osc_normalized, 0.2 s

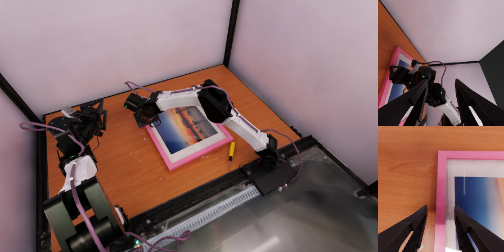R 451 75 41, 58 3 -81, 5 -100 0, 46. L 348 226 283, 78 -63 0, -6 -8 100, 48. Camera -250 178 782, 59 -29 -76, -44 -90 0

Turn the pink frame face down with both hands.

[0.000, 0.000, 0.005, 0.000, 0.000, 0.000, -0.07, 0.000, 0.000, 0.000, 0.000, 0.000, 0.000, -0.09]
